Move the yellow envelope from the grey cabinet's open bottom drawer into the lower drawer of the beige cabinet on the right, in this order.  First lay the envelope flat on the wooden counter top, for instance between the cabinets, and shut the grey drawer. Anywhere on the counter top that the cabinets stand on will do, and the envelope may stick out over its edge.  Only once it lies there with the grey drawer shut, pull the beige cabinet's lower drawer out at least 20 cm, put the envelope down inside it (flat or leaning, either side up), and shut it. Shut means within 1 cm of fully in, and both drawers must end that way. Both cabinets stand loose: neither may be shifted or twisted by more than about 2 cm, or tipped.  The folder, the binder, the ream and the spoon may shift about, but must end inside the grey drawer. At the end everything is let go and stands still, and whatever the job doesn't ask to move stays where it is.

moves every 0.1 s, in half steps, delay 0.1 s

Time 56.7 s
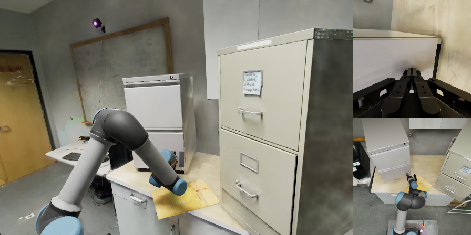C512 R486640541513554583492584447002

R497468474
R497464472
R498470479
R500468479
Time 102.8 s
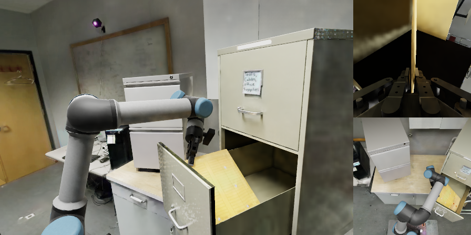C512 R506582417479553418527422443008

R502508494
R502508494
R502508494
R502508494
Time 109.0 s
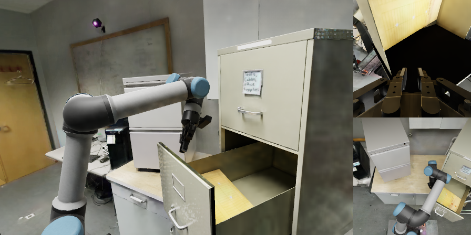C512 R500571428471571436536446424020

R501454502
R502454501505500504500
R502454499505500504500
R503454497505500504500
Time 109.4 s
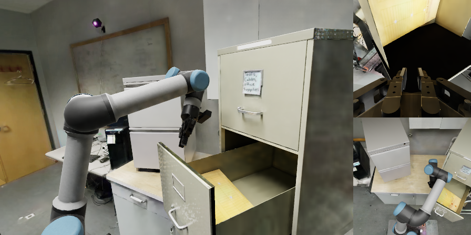C512 R500565428470572437537448423020

R505454497505500504500
R505454497505500504500
R505454497505500504500
R505454497505500504500
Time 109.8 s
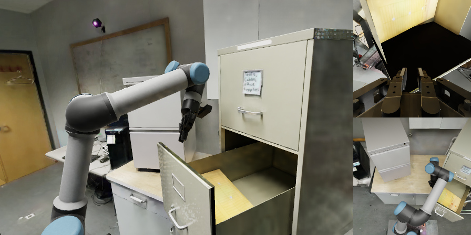C512 R500559428469573439537450422020

R503456497505500504500
R504456495505500504500
R503466497
R502478499
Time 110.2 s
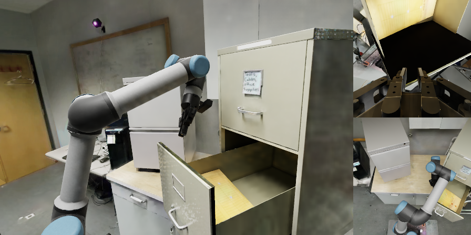C512 R500554427469574440538452421020

R502488501
R502496501
hold
hold
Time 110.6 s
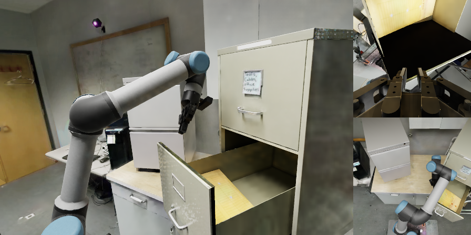C512 R501552427468574441538453421020

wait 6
R497498495502500499500
R488496484509504498500
R474492466519506497500
R455488446532508496500
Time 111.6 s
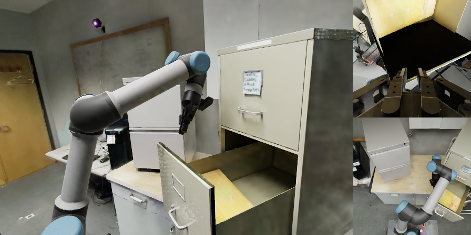C512 R501552426468575442538454420020

R437488429545510494500
R419490417557510489500
R404496413567508481500
R392506416572506472500
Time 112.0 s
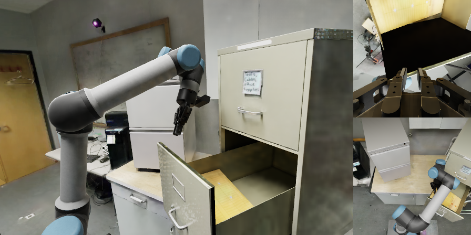C512 R494551419467584457534468412020

R388518425575502463500
R388532440573496454500
R394544454567490444500
R407556470561486438500
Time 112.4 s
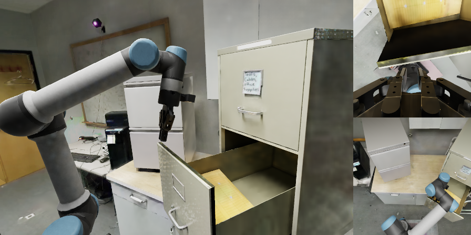C512 R481552409478597486529492405020

R420564482552482433500
R438568493541482433500
R452570499531482434500
R465566505521482439500
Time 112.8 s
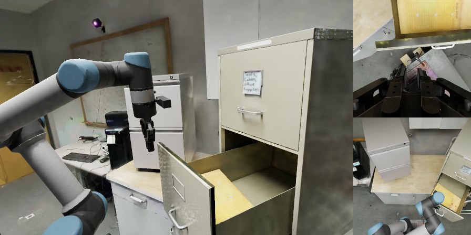C512 R471559406505600509535506407020

R478556506512484449500
R486544505506488462500
R493528504503492474500
R495518503502496486500
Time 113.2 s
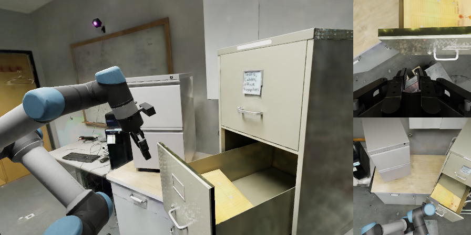C512 R468566407525595516543504410020

R498510501500498492500
R498504501
hold
hold
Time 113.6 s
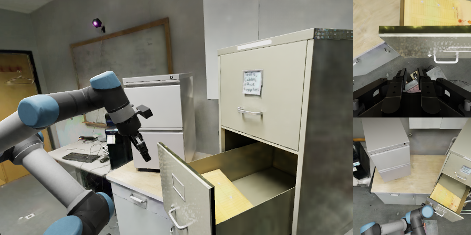C512 R467567407529594517544503410020

hold
hold
R509508505497502503480
R516514509493502504480
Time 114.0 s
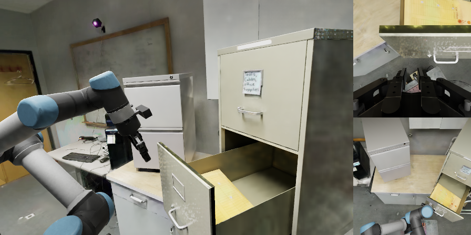C512 R467567407530594517544502410020

R523520513493502504480
R527524514493502504490
R527526514495500503488
R527528514
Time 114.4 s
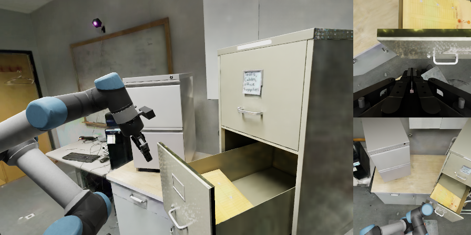C512 R469569408529595514543500410001

R531526515
R533522515
R538516519501500498499
R540512519
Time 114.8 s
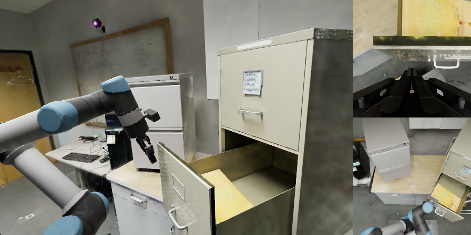C512 R473572410529595514543500410002

R544508520503502497499
R544504520503502497499
R546504521504500495499
R546502521
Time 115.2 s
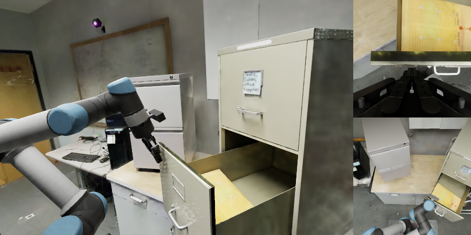C512 R478573412530594514543500410002

R547502523504500495499
R547502523
R547500523504500495499
R547500523
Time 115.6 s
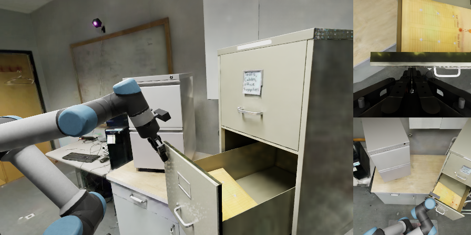C512 R483573414532593515543500410002

R547500523504500495499
R547498523504500495499
R549498524504500495499
R549498524504500495499
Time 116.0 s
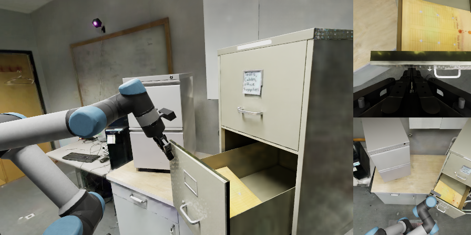C512 R488573417534592516543500410002

R549498524504500495499
R549498524504500495499
R549498524504500495499
R549498524504500495499
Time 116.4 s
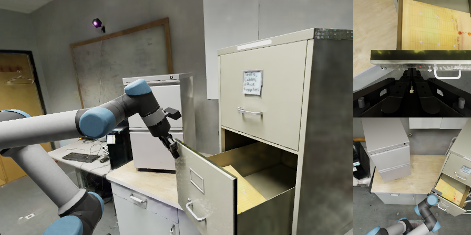C512 R494573420536591517543500410002

R549498524504500493499
R549496524502500492499
R549496524502500492499
R549496524502500492499
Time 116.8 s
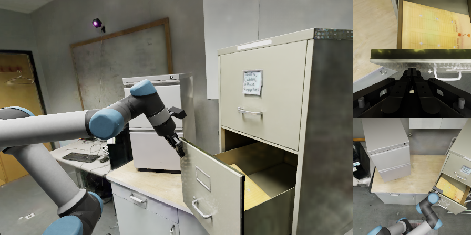C512 R499573422539590519543500410002

R549496524504500493499
R549496524504500493499
R549496524504500493499
R549496524504500493499
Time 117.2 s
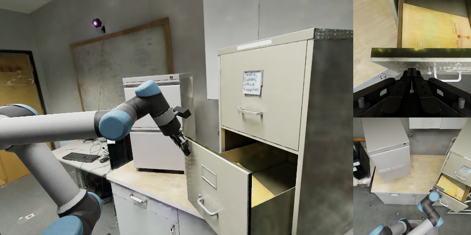C512 R505574425541589520543500410002

R549494524504500493499
R549494524504500493499
R549494524505500491499
R549494524505500491499
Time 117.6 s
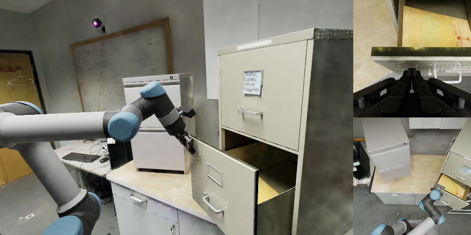C512 R510574427543588521543500410002

R551494525505500491499
R551494525505500491499
R551492525505500491499
R551492525505500491499
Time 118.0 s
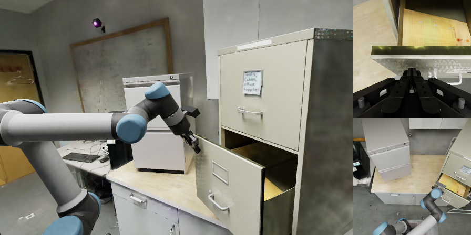C512 R515574430546586522543500410002

R551492525505500491499
R551492525505500491499
R551492525505500491499
R551492525505500491499
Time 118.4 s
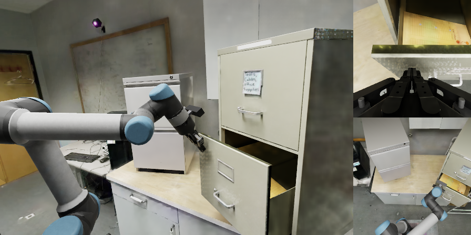C512 R521574432549584524543500410002

R551492525505500491499
R551492525505500491499
R551490525505500491499
R551490525505500489499
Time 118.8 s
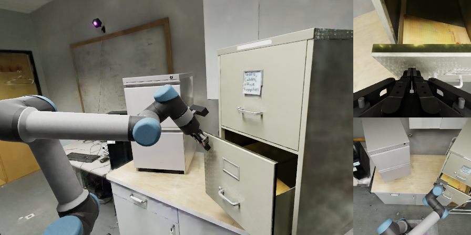C512 R526574435551582525543500410002

R551490526503500488499
R551490526503500488499
R551492526505500491499
R551492525505500491499
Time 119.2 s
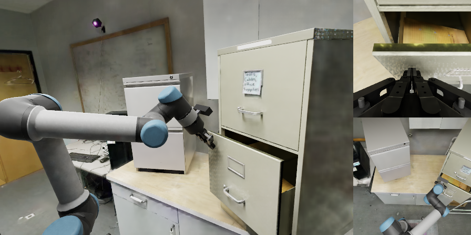C512 R532574438554580526543500410002

R551492525505500491499
R551492525505500491499
R551492525505500491499
R551492526505500491499
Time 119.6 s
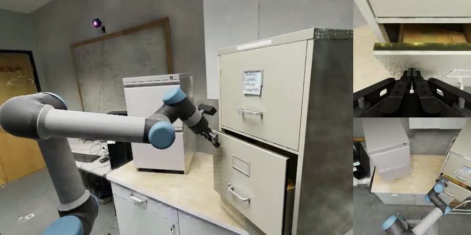C512 R537574440557578527543500410002

R549492524505500491499
R547492523505500491499
R542492522505500491499
R536492518502500492499
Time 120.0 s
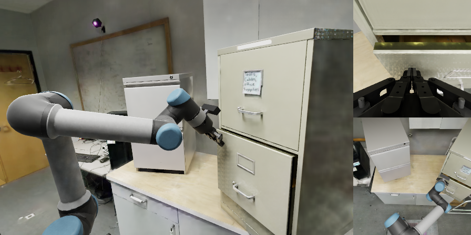C512 R542574443559575528543500410002

R533492517502500492499
R529492516502500494499
R523492513
R518492509
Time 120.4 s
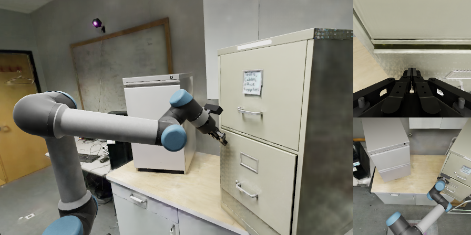C512 R546574444561574529543500410002

R507488504
R498482499
R490474497
R483468493
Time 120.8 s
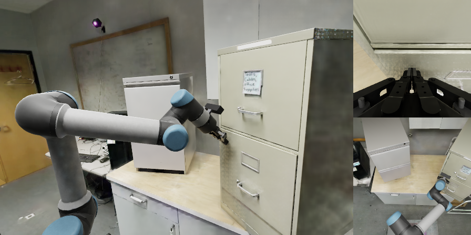C512 R547573445562573529543500410002

R480462490
R478458490
R484466491
R484464491
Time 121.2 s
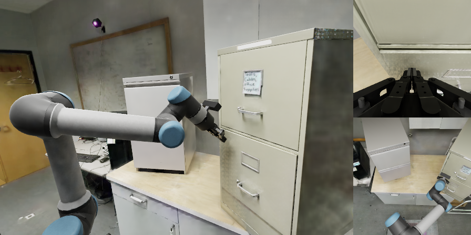C512 R544569444562573529543500410002

R484462491
R488468492
R491476493
R495484496
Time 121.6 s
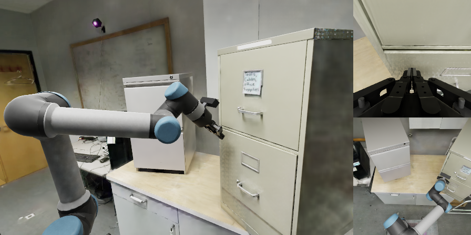C512 R542565443562573529543500410002

R499490498
R501494498
R502494499
R502496499
